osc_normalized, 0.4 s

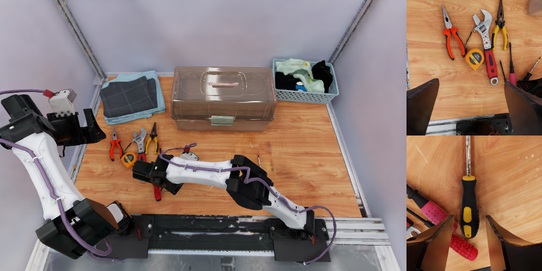R 160 153 24, 40 -7 -91, -58 -79 -19, 43. L 237 392 244, 66 -15 -74, 1 -98 20, 88. Camera -114 12 854, 50 2 -86, 2 -100 -2

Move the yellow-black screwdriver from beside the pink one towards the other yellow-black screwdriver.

[-0.026, 0.010, 0.006, 0.009, 0.015, 0.008, 0.04, 0.000, 0.000, 0.000, 0.000, 0.000, 0.000, -1.00]
